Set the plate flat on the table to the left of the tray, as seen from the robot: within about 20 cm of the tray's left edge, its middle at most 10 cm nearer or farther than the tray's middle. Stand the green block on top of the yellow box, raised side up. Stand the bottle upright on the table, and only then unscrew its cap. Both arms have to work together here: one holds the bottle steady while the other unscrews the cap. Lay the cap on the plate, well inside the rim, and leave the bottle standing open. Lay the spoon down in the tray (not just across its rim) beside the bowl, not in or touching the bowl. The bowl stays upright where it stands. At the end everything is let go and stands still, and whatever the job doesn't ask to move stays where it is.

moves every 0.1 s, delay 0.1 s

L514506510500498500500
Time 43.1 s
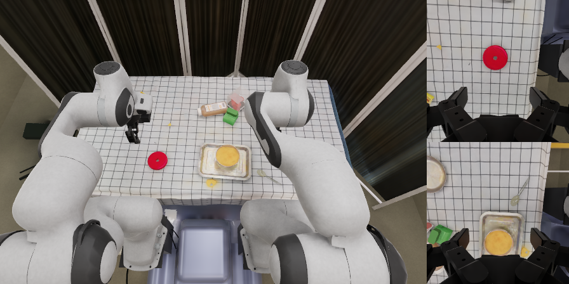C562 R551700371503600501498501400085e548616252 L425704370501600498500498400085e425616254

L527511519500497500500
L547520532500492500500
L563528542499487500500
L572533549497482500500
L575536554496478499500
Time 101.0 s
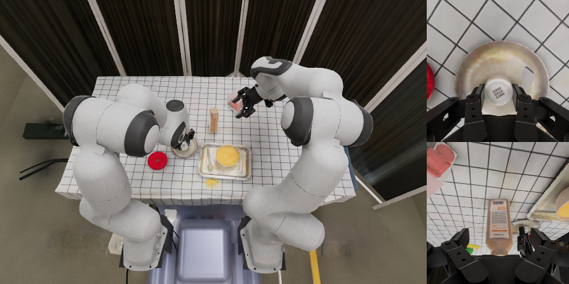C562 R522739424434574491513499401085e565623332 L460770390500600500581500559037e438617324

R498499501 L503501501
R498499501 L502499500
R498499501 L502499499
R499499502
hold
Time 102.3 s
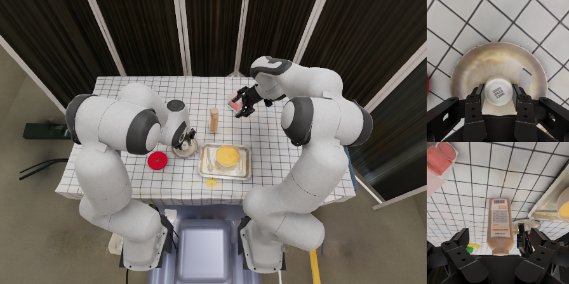C562 R521739424434574491513500401085e565623332 L461771391500600500581499559037e438618326

hold
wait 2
L499498499500500500525
L499498499500500500525
L499498499500500500525
L500498499500500500518
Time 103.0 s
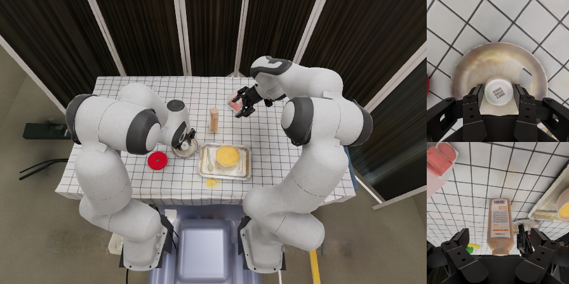C562 R521739424434574491513500401085e565623332 L461771391500600500581499559048e438618325

L500481499500500500509
L500465499
L500438498499500501523
L499416497499500501523
L498412496500500501520
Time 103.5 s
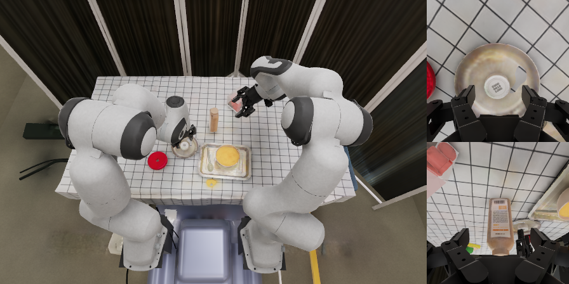C562 R521739424433574491513500401085e565623332 L461763391501600500581499559069e436615319

L498415496500500501511
L497442495
L496468496
L496489497
L496501497
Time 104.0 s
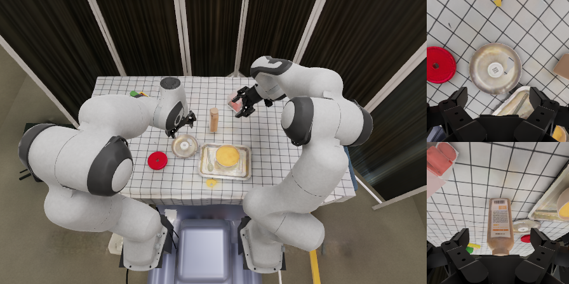C562 R521739424433574491513500401085e565623332 L462738391502600502581497559085e428609299

L496504498498500502500
L496504498
L497503500
L498502501
L500501502
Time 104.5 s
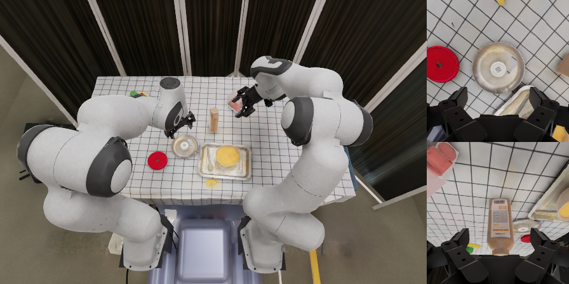C562 R521739424433574491513500401085e565623332 L461739390501600500581499558085e428609298

L501500502
L502500502
L503499502
L502499502
L501499502
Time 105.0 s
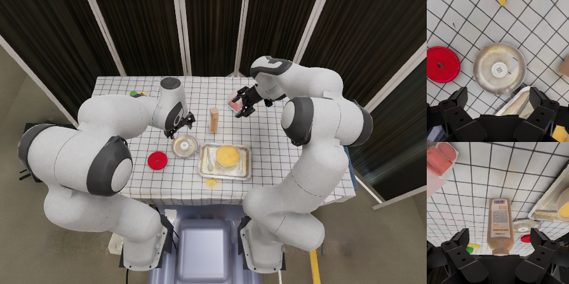C562 R521739424433574491513500401085e565623332 L461739390500600500581500559085e428609299

hold
hold
hold
hold
hold
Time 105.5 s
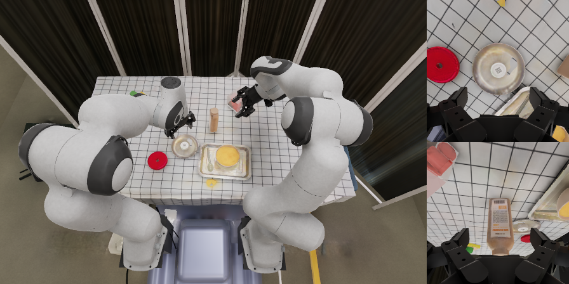C562 R521739424433574491513500401085e565623332 L461739391500600500581500559085e428609299

hold
hold
hold
hold
hold
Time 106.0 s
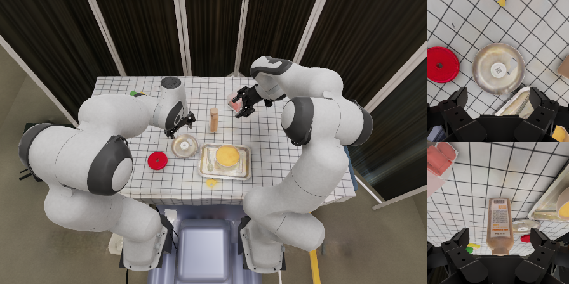C562 R521739424433574491513500401085e565623332 L461739391500600500581500559085e428609299

hold
hold
hold
hold
hold
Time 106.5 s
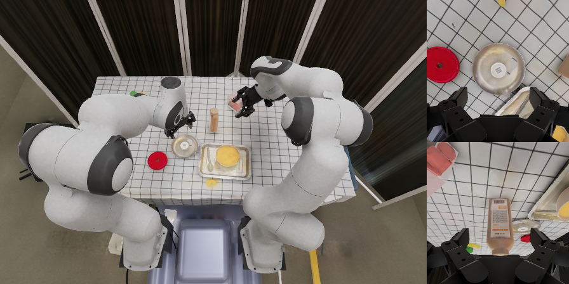C562 R521739424433574491513500401085e565623332 L461739391500600500581500559085e428609299

done
